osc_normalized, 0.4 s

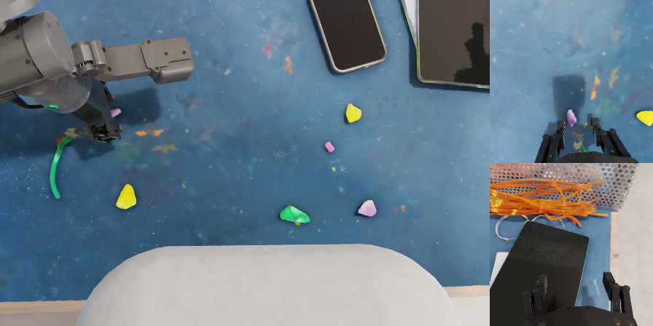R 474 -324 112, 79 23 -57, 27 -96 -1, 72. L 311 219 38, 2 -9 -100, -95 -31 1, 35. Camera 125 10 858, 15 5 -99, 2 -100 -4

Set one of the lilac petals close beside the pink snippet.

[0.000, 0.000, 0.000, 0.000, 0.000, 0.000, -1.00, -0.001, -0.006, 0.016, -0.003, 0.002, -0.007, 0.00]
